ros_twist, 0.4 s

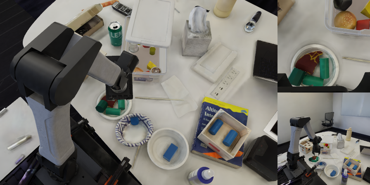R 301 73 99, 26 27 -93, 68 -73 -2, 47. Camera 77 -204 836, 35 29 -89, 65 -76 1

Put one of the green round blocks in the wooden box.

twist: {linear: {x: 0.024, y: 0.027, z: -0.075}, angular: {x: 0.00, y: -0.03, z: 0.01}}
gripper: {position: 0.046}
